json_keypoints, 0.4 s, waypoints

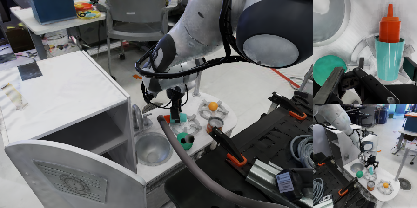R 631 28 60, -12 -10 -99, 74 -67 -2, 66. Camera 124 463 685, 65 -41 -64, -54 -84 0
{"arm": {"points": [645.3, 39.9, 178.7, 599.3, 57.5, 61.1, 663.1, -0.6, 59.1]}}

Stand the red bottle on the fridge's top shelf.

{"arm": {"points": [653.7, 38.9, 162.9, 611.1, 54.3, 44.3, 672.4, -1.5, 44.0]}}
